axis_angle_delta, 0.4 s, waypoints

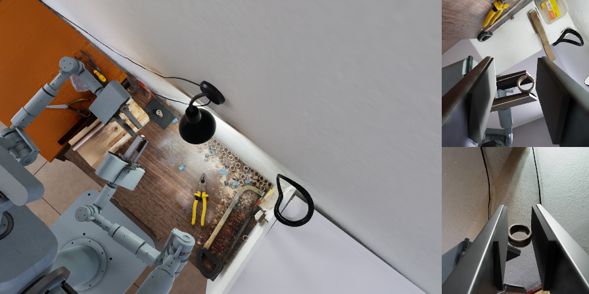R 433 11 212, 98 10 18, 20 -65 -73, 19. L 452 69 186, -10 -98 -19, 83 -19 52, 33. Camera 395 -368 1382, 17 12 -98, 64 -77 2

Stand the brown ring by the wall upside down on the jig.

right position: -0.3 0.1 0.2; rotation: 0.90 -0.44 0.00 1.1; gripper: 1.3
left position: 0.0 -0.4 0.1; rotation: 0.04 0.88 0.47 6.4; gripper: 3.3
